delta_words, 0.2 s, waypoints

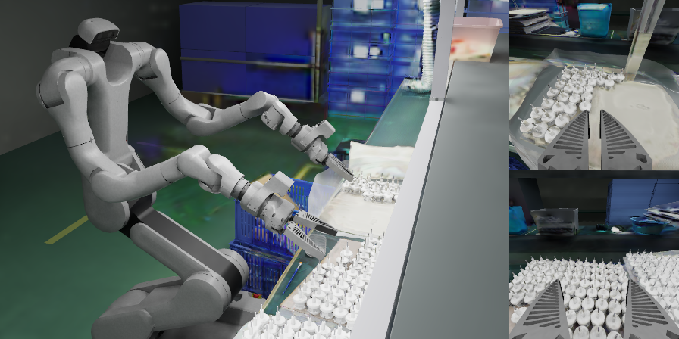R 181 666 1288, 84 44 -32, -36 1 -93, 119. L 329 711 1879, 77 63 -11, -14 0 -99, 21. Base. Camera 808, 0 34 94, 100 0 0

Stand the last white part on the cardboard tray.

R right 0 tipaway 0 L right 4 away 16 tipaway 0 open 1 B500500500
